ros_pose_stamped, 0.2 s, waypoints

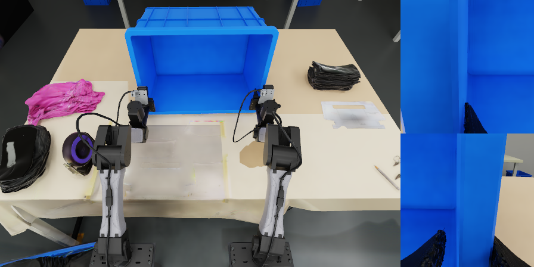R 652 -304 129, 100 -2 2, -2 -100 0, 35. L 660 222 111, 100 -1 -1, -1 -100 -1, 6. Camera -81 -23 849, 57 -1 -82, -1 -100 1
right_pose: {position: {x: 0.6516, y: -0.3040, z: 0.1291}, orientation: {x: 0.701, y: -0.008, z: 0.713, w: 0.007}}
right_gripper: {position: 0.0347}
left_pose: {position: {x: 0.6595, y: 0.2219, z: 0.1110}, orientation: {x: -0.712, y: 0.007, z: -0.702, w: 0.002}}
left_gripper: {position: 0.0055}

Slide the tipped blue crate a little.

right_pose: {position: {x: 0.6516, y: -0.3040, z: 0.1291}, orientation: {x: 0.698, y: -0.008, z: 0.716, w: 0.007}}
right_gripper: {position: 0.0351}
left_pose: {position: {x: 0.6595, y: 0.2196, z: 0.1083}, orientation: {x: -0.713, y: 0.010, z: -0.701, w: -0.005}}
left_gripper: {position: 0.0000}
